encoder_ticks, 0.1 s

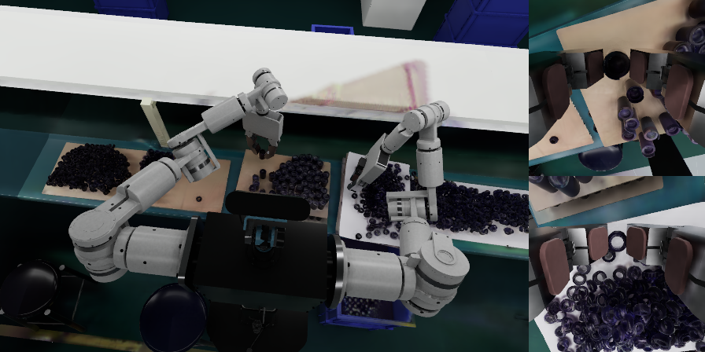R joints 155 -76 68 80 -132 131 -39, 459 -342 139, 2 14 -99, 94 -34 -3, 21. L joints -158 -113 144 -49 -45 105 -40, 566 54 143, 0 -1 -100, -35 -94 1, 32. Camera -184 -2 1309, 48 3 -88, 10 -99 2
3815,1187,2820,2956,549,3540,1606,21,250,758,3692,1491,1540,3241,1590,32

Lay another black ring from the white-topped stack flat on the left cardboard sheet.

3815,1187,2820,2956,549,3540,1606,21,254,733,3720,1556,1534,3191,1591,32
